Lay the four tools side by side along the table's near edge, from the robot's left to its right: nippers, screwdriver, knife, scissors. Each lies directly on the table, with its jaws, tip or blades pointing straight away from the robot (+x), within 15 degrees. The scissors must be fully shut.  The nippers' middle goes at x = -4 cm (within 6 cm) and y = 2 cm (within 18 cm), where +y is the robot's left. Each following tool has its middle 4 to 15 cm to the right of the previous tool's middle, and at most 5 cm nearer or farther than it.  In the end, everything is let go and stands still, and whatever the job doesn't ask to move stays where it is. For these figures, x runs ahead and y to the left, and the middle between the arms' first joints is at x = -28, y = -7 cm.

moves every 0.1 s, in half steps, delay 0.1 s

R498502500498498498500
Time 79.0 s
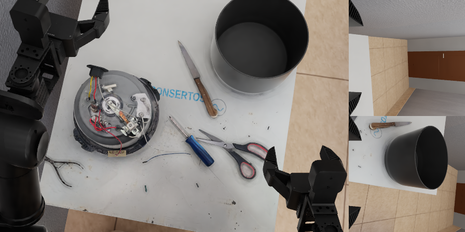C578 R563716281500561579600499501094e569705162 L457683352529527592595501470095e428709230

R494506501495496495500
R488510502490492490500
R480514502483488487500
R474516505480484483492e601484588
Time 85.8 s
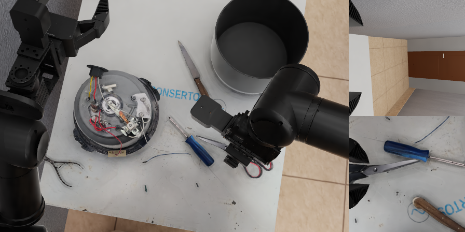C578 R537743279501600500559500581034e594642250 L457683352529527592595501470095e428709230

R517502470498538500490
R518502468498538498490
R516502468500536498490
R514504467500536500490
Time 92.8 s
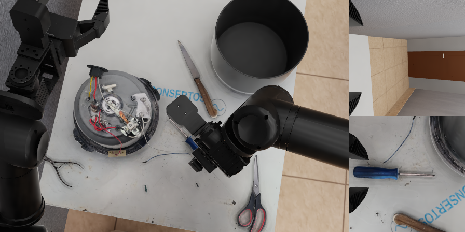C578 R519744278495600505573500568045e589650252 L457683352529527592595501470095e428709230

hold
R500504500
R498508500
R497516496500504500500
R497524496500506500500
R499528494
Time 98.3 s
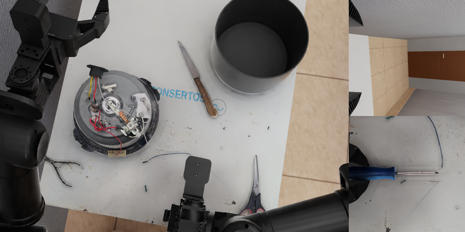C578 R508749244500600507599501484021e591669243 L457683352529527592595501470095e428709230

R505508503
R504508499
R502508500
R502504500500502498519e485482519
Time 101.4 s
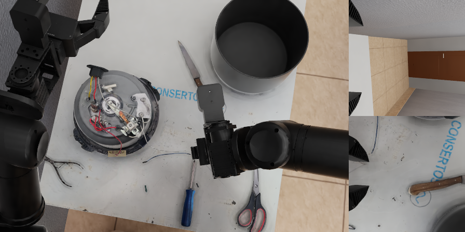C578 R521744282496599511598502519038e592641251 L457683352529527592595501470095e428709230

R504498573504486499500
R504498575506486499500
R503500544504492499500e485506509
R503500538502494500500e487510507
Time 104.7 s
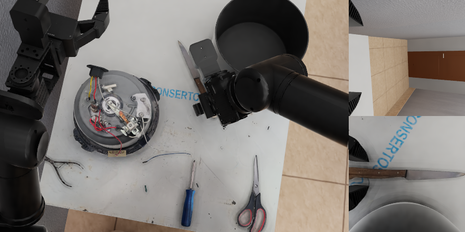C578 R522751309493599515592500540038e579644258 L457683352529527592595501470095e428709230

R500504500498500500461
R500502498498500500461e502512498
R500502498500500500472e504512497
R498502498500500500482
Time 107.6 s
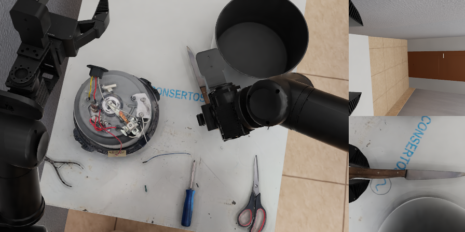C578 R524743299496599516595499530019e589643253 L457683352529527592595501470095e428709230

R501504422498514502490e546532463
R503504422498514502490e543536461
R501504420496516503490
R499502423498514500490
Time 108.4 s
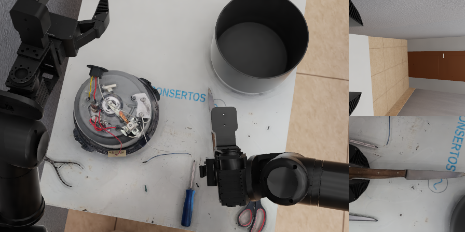C578 R527744270499599517600500507019e604652239 L457683352529527592595501470095e428709230

R501504422496516501490
R501504422498514502490
R505504420498514500490
R501504445496508501490
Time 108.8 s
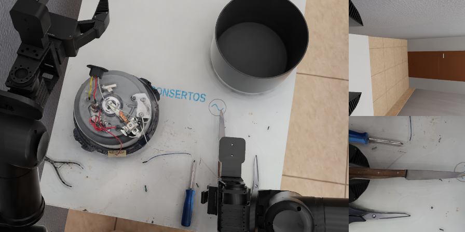C578 R528744255501599517600500495019e608658232 L457683352529527592595501470095e428709230

R499508455498508502490
R504508456500510500490
R501510451496508501490e500510492
R500514467498506500490
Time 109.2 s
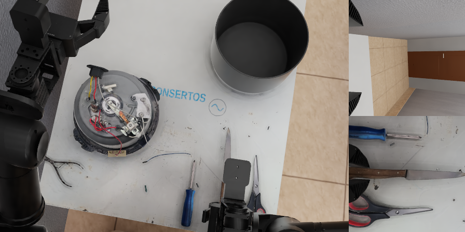C578 R528745246502599516599500488019e609662228 L457683352529527592595501470095e428709230

R501520475
R502520477498502500490
R501516484
R500514492
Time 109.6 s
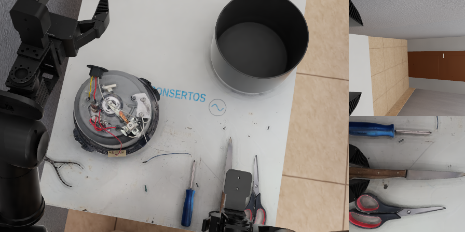C578 R529747242502599516599500486019e609663227 L457683352529527592595501470095e428709230

R501516496e492496514
R500518498e491496516
R502516500
R502512500
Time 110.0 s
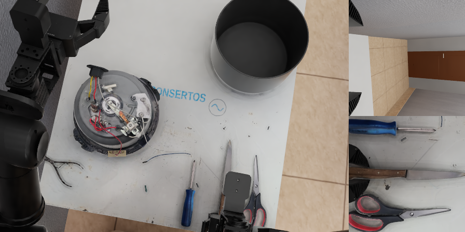C578 R528750241502599516599500486019e608664228 L457683352529527592595501470095e428709230

R502510500
R500510498
R500506498500502500517e492494514
R500504498500502500517e493490516
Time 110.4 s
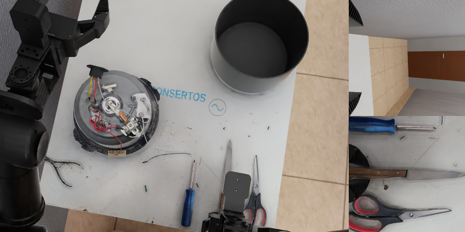C578 R529752242502599516599500485019e607664229 L457683352529527592595501470095e428709230

R502500500500500500514
R500500498498500500506
hold
hold
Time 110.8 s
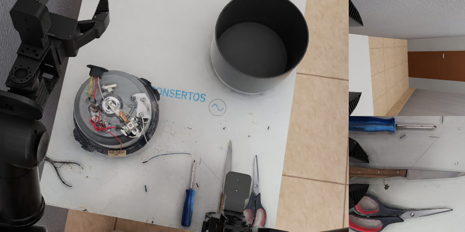C578 R529752241502599515599500485034e607663230 L457683352529527592595501470095e428709230

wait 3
R502492498
R502482498502500500500
R494466499502496500500
R484456501500494502500
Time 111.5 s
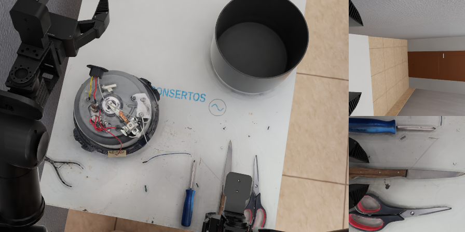C578 R529749241502599516599500485034e607662231 L457683352529527592595501470095e428709230

R465460507503488506500
R453470509505482507500
R441486510505478507505e466492543
R433496513506478509505e458496547
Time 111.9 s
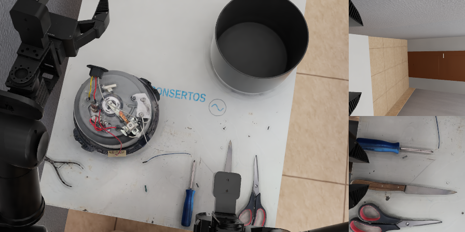C578 R521743242497598518600504495035e604660235 L457683352529527592595501470095e428709230

R436500515508476509506
R435502513508476509500
R433500513510476508505
R434500515509478506500
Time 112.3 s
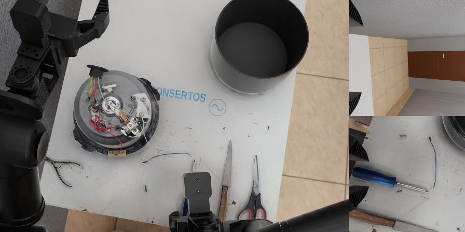C578 R507743244487597521599510513041e595660244 L457683352529527592595501470095e428709230

R434502515509478506505
R432502515512476508500
R434502515512476508505
R434500515511478506500
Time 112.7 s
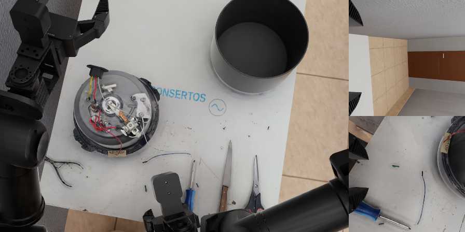C578 R492743246477594525594514531046e586662250 L457683352529527592595501470095e428709230

R434500519513478506505
R435500523514478508500e462512514
R438502528514480508505e469514508
R436502529511480506500
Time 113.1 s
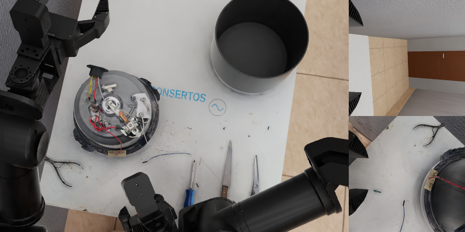C578 R479743250468590530587515548051e577662254 L457683352529527592595501470095e428709230

R436502529513478506505
R437500535515480505500e467512507
R441500534515480505505e469522500
R437500531516482507500
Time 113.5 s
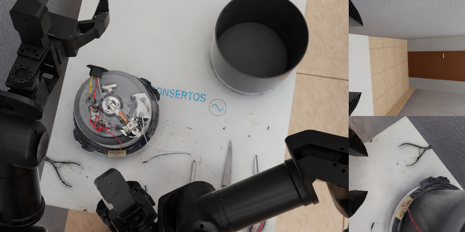C578 R466743255459585532577513562056e569664257 L457683352529527592595501470095e428709230

R437502531515482505509
R438504528515480505508
R468502523511490502506e486524492
R473502519510492500500e493534487
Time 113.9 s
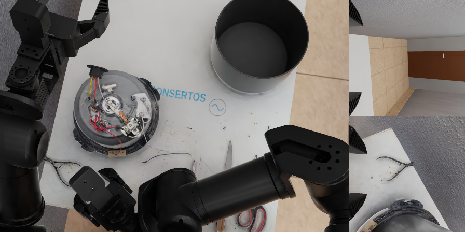C578 R453743261451580535567509574064e561665258 L457683352529527592595501470095e428709230

R461502518509490504500
R461500518509490504500
R482502512506494501500
R485502509506496499500e496524489
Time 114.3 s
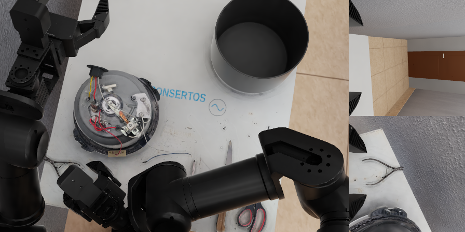C578 R447743264447576537562505578065e558669256 L457683352529527592595501470095e428709230

R482502512506494501500e495530487
R479500508503496504500
R485500509504498501500
R487500507504498501500
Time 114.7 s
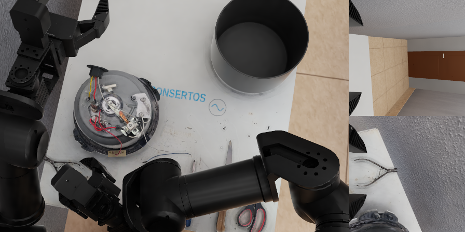C578 R443743266445574538559502581065e557672255 L457683352529527592595501470095e428709230

R491502504502498500500e498522488
R491504504502496500500e499526486
R487500507
R491500508502498502500
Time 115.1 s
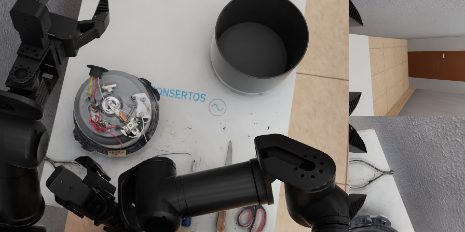C578 R441744267444573538556501583065e556675254 L457683352529527592595501470095e428709230

R494500503
Re501510494
Re501510494
hold
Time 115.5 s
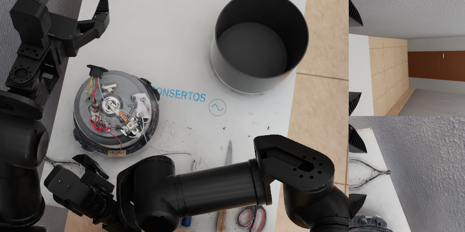C578 R440743267443573538555500583065e555675253 L457683352529527592595501470095e428709230

hold
hold
R500504502
R498510502500502500500
R496520503
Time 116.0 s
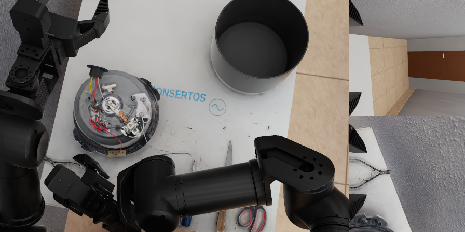C578 R440744268443573538556500583065e555676253 L457683352529527592595501470095e428709230

R494528503500504498500
R496532501e493538475
R496530501e496542470
R498526498
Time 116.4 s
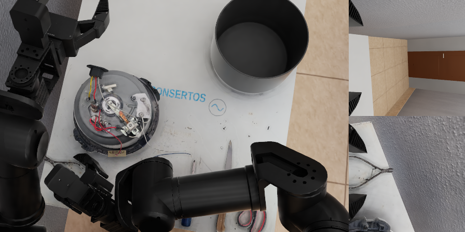C578 R439749268444573540557499582065e554680250 L457683352529527592595501470095e428709230

R498518500
R500512498
R499508496e501518485
R500502498500502500489e503518485
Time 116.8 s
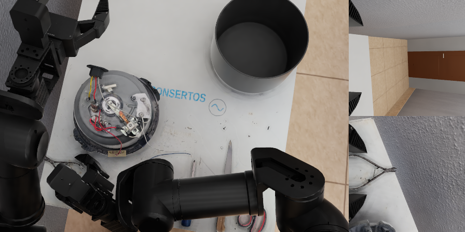C578 R439752269444573540558499582065e554684248 L457683352529527592595501470095e428709230

R500496498498502500489
R500494500500500500479
R498494500500500502484
R500496500500500502460e502510491
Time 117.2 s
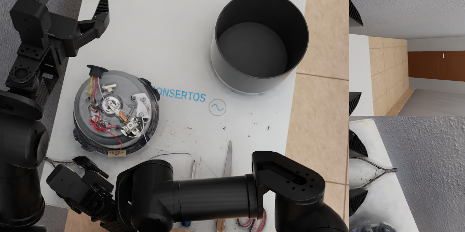C578 R439752268445573540558500581049e554685246 L457683352529527592595501470095e428709230

R500498498500500500460e502510491
R497498494500500500460
R497498496500500500460
R500498498500500500460
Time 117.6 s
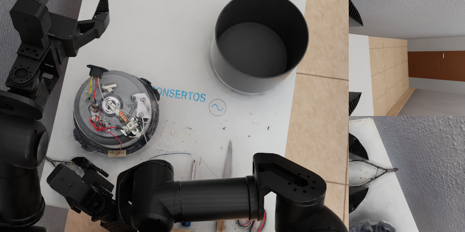C578 R439752269445573540559500581044e554686245 L457683352529527592595501470095e428709230

R500490498
R500482500
R498470502
R501460504
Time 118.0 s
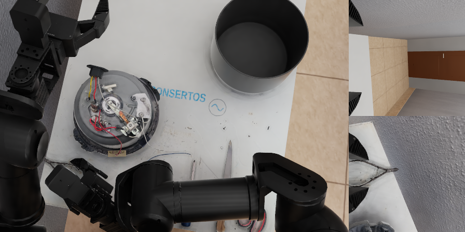C578 R439750268445573540559500581044e554686246 L457683352529527592595501470095e428709230

R499464504e506502497
R501474504e503508493
R500488502
R500496500
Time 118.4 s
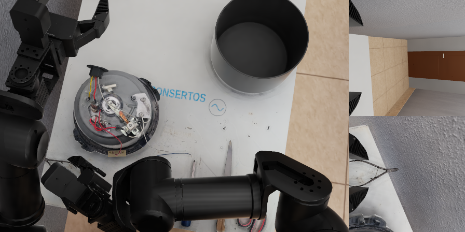C578 R439744268445573540558500581044e555686246 L457683352529527592595501470095e428709230

hold
hold
R508498498498502498490
R513498495495506497490
R529494490491512496490
